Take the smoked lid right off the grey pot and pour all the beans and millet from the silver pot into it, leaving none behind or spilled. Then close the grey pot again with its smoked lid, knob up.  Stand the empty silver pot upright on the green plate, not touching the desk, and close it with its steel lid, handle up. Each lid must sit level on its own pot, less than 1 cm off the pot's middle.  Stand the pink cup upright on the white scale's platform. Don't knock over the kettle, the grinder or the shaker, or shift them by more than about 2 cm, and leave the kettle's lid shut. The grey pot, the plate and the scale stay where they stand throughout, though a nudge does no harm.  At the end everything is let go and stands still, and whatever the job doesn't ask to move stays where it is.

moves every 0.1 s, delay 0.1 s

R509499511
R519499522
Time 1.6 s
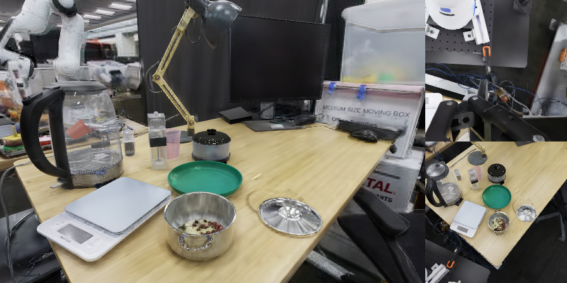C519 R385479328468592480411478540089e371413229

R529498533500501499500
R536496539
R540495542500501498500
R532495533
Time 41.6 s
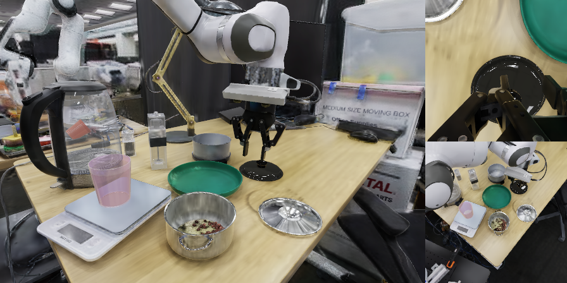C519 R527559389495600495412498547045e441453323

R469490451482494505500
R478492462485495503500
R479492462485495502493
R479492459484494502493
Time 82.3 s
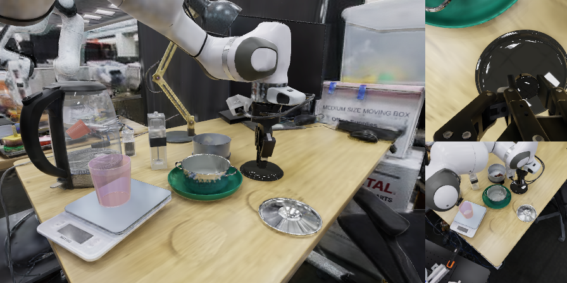C519 R535568397500600500499500600030e442470328

R499476500
R496458502500497500490
R493444503499494501490
R483439507498490501490
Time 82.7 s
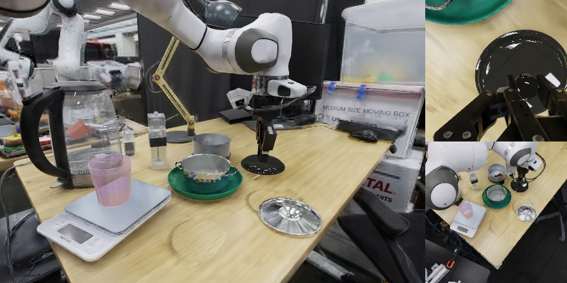C519 R536561398501600501499499600030e441467328

R477440510498486501490
R467450515497484500490
R460460519496482500490
R457473520496483499490
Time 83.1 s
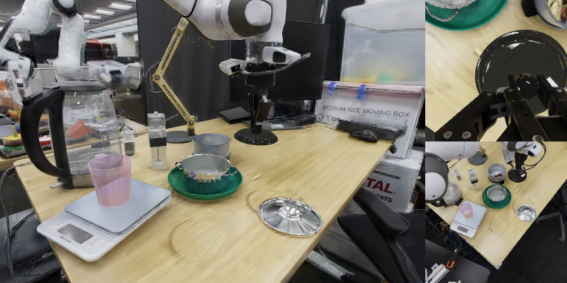C519 R529543405500600503489497599030e437457328

R458483520496484499490
R461489518496485499490
R464495518497485499490
R466498519497485499490
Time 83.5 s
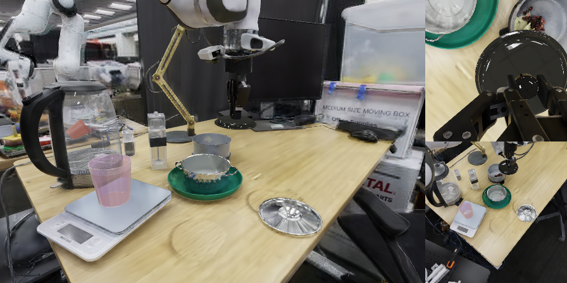C519 R514537414499600502475498597030e429450331

R469500519498485498490
R473507519498486497490
R477512516498487497490
R484512511498489497490
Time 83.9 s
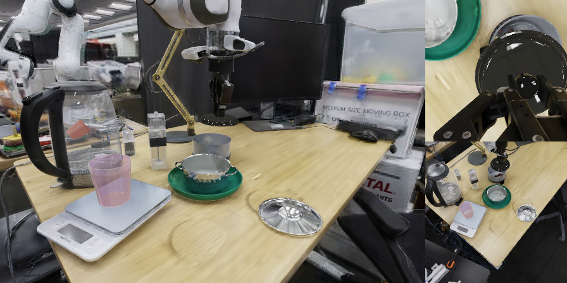C519 R504538421498600502466497594030e425449333

R493516505498492497490
R500517502498493497490
R504518500498494498490
R506517500498495497490
